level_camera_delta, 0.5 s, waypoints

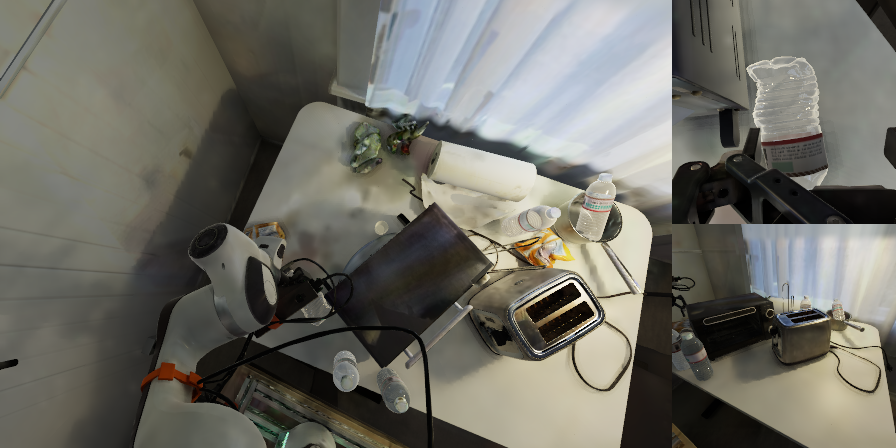R -110 762 -34, 27 91 -31, -83 6 -56, 88. Camera 898, -1 98 21, 100 1 0

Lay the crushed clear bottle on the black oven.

R481544548498480500499
